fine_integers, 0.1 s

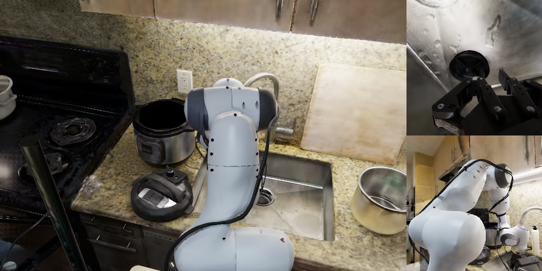R 563 125 53, 14 28 -95, -92 40 -2, 28. Camera -416 -33 1098, 76 18 -62, 23 -97 0
56320,12473,5296,-15716,23824,2275,2828

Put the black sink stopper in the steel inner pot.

56982,13202,3386,-15747,23762,2698,2843
